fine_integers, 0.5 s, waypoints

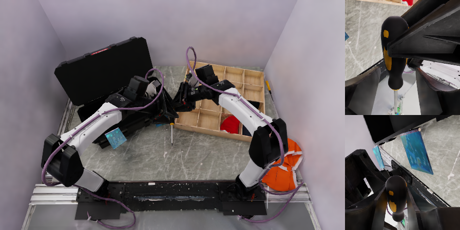R 304 -3 222, 14 81 -57, -1 -58 -81, 27. L 252 2 225, 19 -79 -58, 3 -59 81, 53. Camera -178 11 956, 52 -2 -86, -1 -100 1
30426,-349,22204,-21856,893,-1512,2706,25211,179,22476,21915,1338,1921,5307

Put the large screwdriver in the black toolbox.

30410,-363,22173,-21887,874,-1546,0,25352,89,21696,21896,1474,1987,0
